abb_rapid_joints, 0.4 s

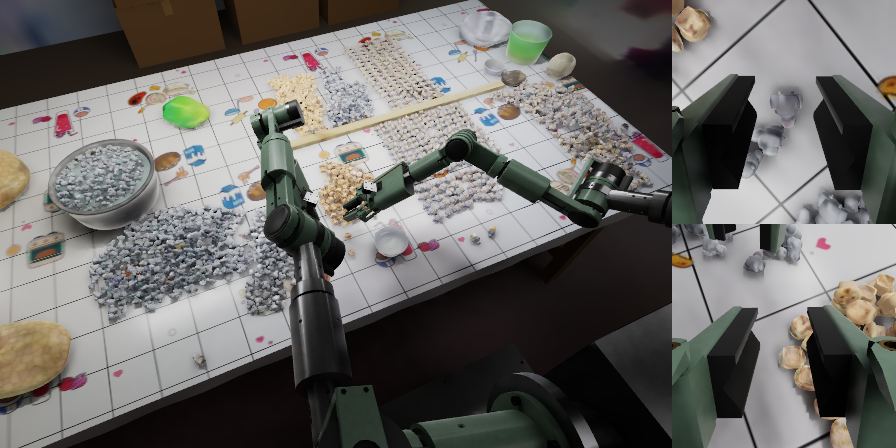R joints 154 -100 -103 -40 44 61 -38, 607 133 74, 28 65 -70, 92 -40 -1, 23. L joints 7 92 -50 -1 -67 89 116, 623 236 52, -20 -24 -95, -76 65 0, 28. Camera 3 437 973, 53 -23 -82, -40 -92 0
T_ROB_R: MoveAbsJ [153.8,-99.8,-103.4,-40.4,44.2,61.4,-38.5], vmax, fine, tool0;
T_ROB_R: g_MoveTo 23.5;
T_ROB_L: MoveAbsJ [7.0,91.9,-49.6,-1.3,-66.9,89.0,116.2], vmax, fine, tool0;
T_ROB_L: g_MoveTo 28.2;

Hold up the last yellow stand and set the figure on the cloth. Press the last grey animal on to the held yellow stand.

T_ROB_R: MoveAbsJ [153.6,-100.8,-103.0,-33.8,47.4,55.6,-45.3], vmax, fine, tool0;
T_ROB_R: g_MoveTo 23.0;
T_ROB_L: MoveAbsJ [7.3,91.6,-49.6,-1.6,-67.2,89.0,116.6], vmax, fine, tool0;
T_ROB_L: g_MoveTo 29.9;
